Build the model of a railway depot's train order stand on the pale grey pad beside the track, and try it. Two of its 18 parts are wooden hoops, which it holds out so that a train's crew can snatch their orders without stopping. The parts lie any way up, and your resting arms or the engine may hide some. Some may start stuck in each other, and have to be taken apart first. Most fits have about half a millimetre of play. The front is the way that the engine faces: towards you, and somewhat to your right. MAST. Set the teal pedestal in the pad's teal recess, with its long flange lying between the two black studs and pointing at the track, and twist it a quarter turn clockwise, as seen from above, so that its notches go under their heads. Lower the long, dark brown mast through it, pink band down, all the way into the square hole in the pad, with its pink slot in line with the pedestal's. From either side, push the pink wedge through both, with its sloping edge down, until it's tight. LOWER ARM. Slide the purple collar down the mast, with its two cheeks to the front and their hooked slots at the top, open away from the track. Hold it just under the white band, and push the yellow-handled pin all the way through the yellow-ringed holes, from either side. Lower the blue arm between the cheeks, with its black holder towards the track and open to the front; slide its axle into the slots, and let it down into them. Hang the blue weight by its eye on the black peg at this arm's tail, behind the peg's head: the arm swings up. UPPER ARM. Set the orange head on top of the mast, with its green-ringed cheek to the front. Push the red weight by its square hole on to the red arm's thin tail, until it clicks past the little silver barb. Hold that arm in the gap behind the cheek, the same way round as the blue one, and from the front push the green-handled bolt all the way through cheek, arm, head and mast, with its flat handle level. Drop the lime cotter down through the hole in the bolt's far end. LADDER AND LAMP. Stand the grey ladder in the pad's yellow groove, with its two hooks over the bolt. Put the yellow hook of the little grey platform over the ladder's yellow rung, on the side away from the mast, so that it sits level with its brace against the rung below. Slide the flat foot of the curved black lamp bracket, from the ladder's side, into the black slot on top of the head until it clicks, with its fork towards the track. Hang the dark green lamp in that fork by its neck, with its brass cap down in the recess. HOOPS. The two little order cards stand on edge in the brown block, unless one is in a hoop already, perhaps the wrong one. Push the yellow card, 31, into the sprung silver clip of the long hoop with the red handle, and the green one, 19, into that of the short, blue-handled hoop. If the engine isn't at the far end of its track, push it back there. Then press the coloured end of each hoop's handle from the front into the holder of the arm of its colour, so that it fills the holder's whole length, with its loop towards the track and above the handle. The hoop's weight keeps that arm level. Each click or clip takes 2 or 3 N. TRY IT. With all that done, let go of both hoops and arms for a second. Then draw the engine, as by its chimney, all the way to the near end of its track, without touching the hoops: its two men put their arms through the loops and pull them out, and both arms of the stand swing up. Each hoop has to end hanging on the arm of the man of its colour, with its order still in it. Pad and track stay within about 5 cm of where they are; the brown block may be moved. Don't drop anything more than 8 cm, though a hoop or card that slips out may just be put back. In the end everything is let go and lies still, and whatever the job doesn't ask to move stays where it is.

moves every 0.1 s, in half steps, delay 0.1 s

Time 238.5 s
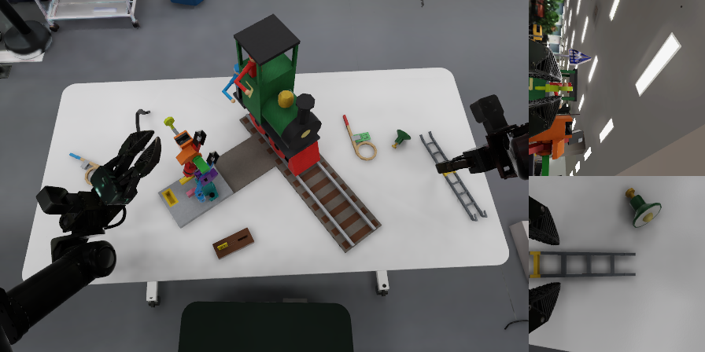C567 R621716350488594532594501535046e608614261 L446653338568451554561498421018e396642241

R500510500
R502504498
hold
hold
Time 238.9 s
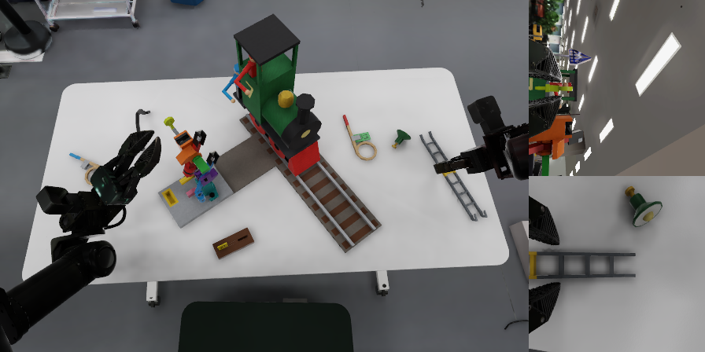C567 R621717351488594531594501535046e607614262 L446653338568451554561498421018e396642241

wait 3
R502500500500500500460
R502500500500500500460
R500500500500500500462
R498502500500500500469
